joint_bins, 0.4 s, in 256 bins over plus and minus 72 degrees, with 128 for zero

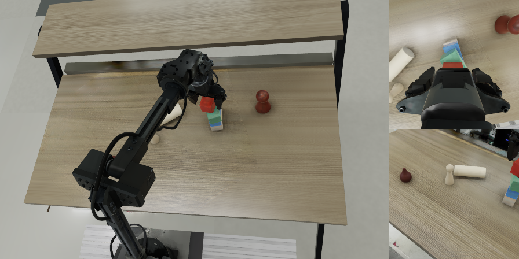R joints -15 16 -3 -1 75 -4, 352 -105 122, 2 -1 -100, -23 -97 1, 51. Camera -2 -249 766, 39 23 -89, 9 -97 -21

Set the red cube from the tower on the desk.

128 129 130 129 126 127 89
